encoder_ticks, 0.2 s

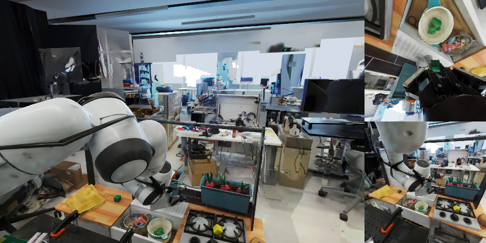R joints -48 64 34 -110 -21 181 -55, 653 -63 200, 41 33 -85, -65 76 -2, 30. Camera -38 -477 840, 90 36 -26, 37 -93 0
1498,2781,2433,793,1813,4103,1425,30

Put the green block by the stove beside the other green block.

1483,2815,2481,779,1741,4013,1306,1
